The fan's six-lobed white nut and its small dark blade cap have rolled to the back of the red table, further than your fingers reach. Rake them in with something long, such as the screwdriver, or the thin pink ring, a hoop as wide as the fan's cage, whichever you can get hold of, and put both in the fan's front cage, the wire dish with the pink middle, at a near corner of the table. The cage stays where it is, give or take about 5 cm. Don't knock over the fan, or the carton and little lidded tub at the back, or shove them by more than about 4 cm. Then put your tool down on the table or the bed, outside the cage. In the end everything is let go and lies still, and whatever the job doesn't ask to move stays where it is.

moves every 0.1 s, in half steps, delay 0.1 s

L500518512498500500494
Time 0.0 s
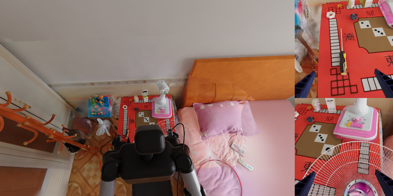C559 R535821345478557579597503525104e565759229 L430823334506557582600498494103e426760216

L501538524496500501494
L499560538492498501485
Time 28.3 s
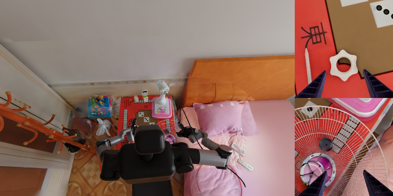C559 R568837355465582545579500561063e612731281 L455870374510584554599499483065e405773304

L495514507
L499512506
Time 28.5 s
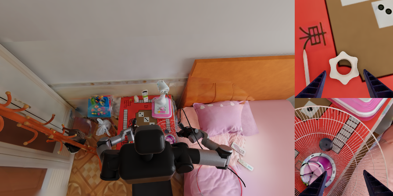C559 R568837355465582545579500561063e612731281 L455871375510584554599500483065e406774305

L497510506
L499510506
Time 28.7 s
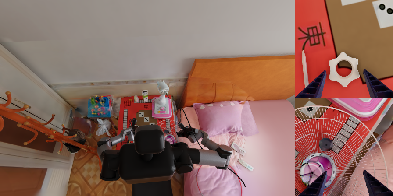C559 R568837355465582545579500561063e612731281 L455873376510584554599500483065e407774305

L497510506
L499510506
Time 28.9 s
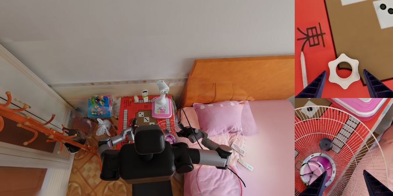C559 R568837355465582545579500561063e612731281 L455874376510584554599500483065e408775305

L497508504
L498506502500500502460
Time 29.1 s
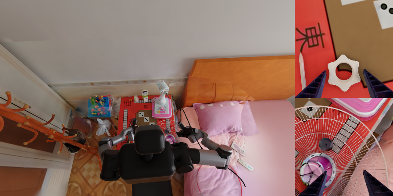C559 R568837355465582545579500561064e612731281 L455874377510584554599500483065e409775305

L498502502500500502460
L498500502500500500460
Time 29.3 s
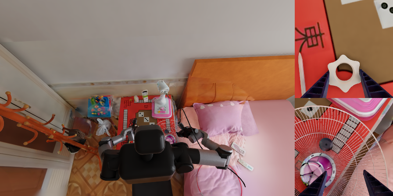C559 R568837355465582545579500561063e612731281 L455875377509584554599500483051e409775305

L498500500500500500460
L496500499500500500460
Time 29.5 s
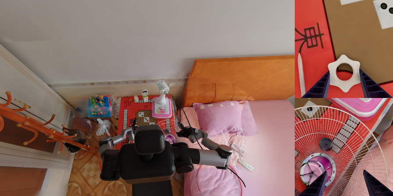C559 R568837355465582545579500561063e612731281 L455875377509584554598500483050e409775306

L496502499500498500460
hold
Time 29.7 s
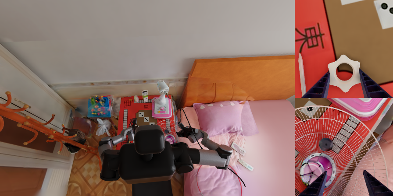C559 R568837355465582545579500561063e612731281 L455875377509584554599500483050e409775306

hold
hold
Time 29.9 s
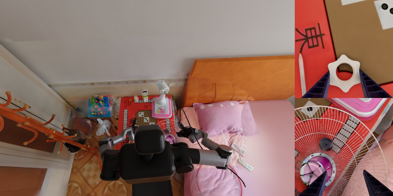C559 R568837355465582545579500561063e612731281 L455875377509584554599500483050e409775305

hold
L504478499
L508454497
L536434489500512498490
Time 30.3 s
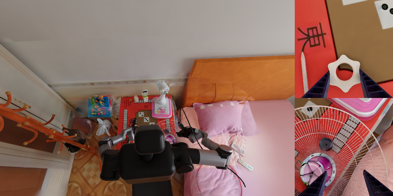C559 R568837355465582545579500561063e612731281 L455871376508584553599501484050e407774305

L561424482500522498490
L586434473502532498490
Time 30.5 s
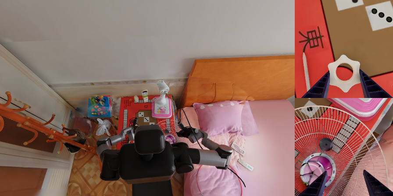C559 R568837355465582545579500561063e612731281 L460863374512584552597500477050e405772306

L598452465502540498490
L601462457502540498490
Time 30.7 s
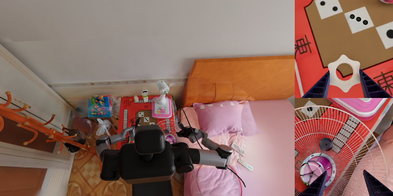C559 R568837355465582545579500561064e612731281 L470859370520584551593500463050e405771308

L602460461503538496490
L604466460501540496490
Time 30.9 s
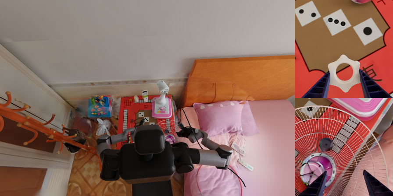C559 R568837355465582545579500561063e612731281 L478856367525584549589500454050e406771309

L602470461502542498490
L605484458502544498490
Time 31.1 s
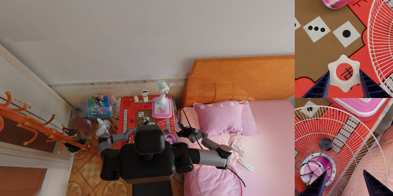C559 R568837355465582545579500561063e612731281 L491852362535583543578500438050e410770312

L605496458502544498490
L592518464502534498490e557514510
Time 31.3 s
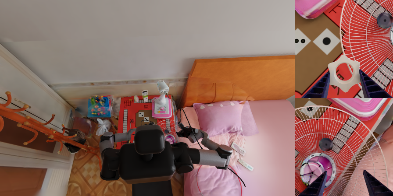C559 R568837355465582545579500561064e612731281 L502852357542583537567499426050e415770315

L583534469502526500490e563520498
L563556470500512500490
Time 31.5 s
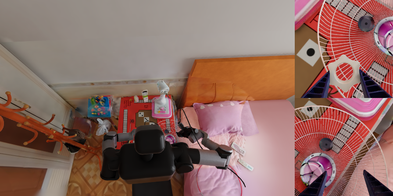C559 R568837355465582545579500561064e612731281 L512855353546582534559500419050e421772315

L550566476
L531564482
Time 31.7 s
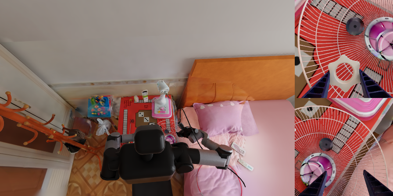C559 R568837355465582545579500561064e612731281 L517861351547582533558500418050e428775313

L526552485
L513542492
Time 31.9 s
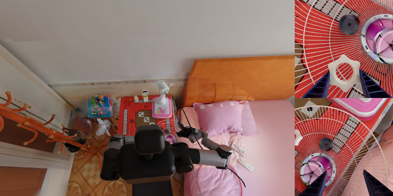C559 R568837355465582545579500561064e612731281 L520866350547582533558500418050e432777311

L509534493
L502518498500500502517
